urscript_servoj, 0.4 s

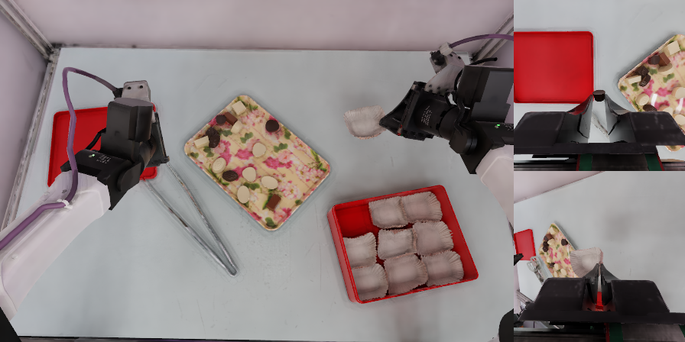R joints -2 110 86 -22 -22 11, 493 -260 135, 66 34 -67, 7 -91 -40, 2. L joints -14 104 70 -17 -16 -18, 442 229 88, 66 11 -75, 16 -99 -1, 22. Camera 161 0 750, 33 1 -94, 2 -100 0
servoj([-0.0424, 1.9238, 1.4928, -0.3891, -0.3830, 0.1850]) # right
rq_move(248) # right
servoj([-0.2475, 1.8217, 1.2298, -0.3033, -0.2814, -0.3080]) # left
rq_move(189) # left

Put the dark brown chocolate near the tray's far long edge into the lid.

servoj([-0.0343, 2.0655, 1.5859, -0.3895, -0.3680, 0.1657]) # right
rq_move(253) # right
servoj([-0.1126, 1.7779, 1.1019, -0.1578, -0.1705, -0.1726]) # left
rq_move(222) # left
